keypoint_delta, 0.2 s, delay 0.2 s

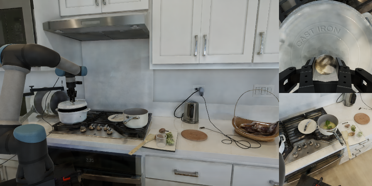R -581 280 1305, 0 100 0, 76 0 -65, 36. Camera 512, 0 17 99, 100 1 0

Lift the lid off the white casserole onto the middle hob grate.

R564495578526499474473500524
